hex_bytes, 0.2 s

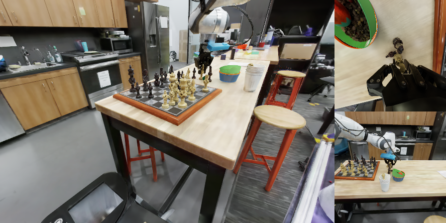R 213 224 906, -4 100 7, -86 0 -51, 35. Camera 273, -1 49 87, 100 2 0

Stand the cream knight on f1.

800800800800800800FFD
